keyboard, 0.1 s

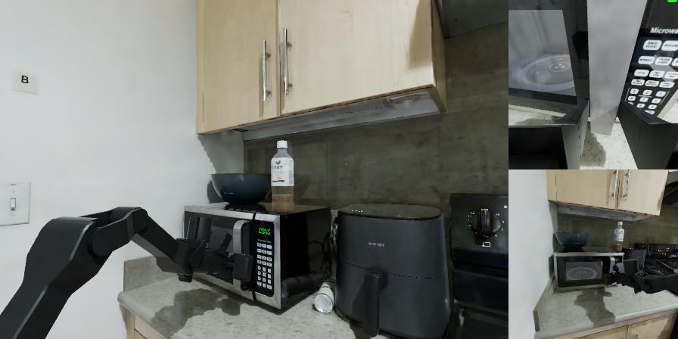R -52 241 759, 52 30 80, 84 -1 -54, 28. Camera 376, 0 -5 100, 100 0 0

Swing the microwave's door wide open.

> a10 s8 q1 x10
